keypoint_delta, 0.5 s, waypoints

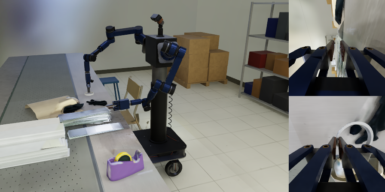R -535 792 2310, 0 100 0, 31 0 -95, 5. L -305 821 1978, -94 5 -34, 6 100 -2, 14. Base. Head 0 47. Camera 874, 0 34 94, 100 0 0

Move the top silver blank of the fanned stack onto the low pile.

R500500500502500495499500506 L490498498499495500499506500 B500500500
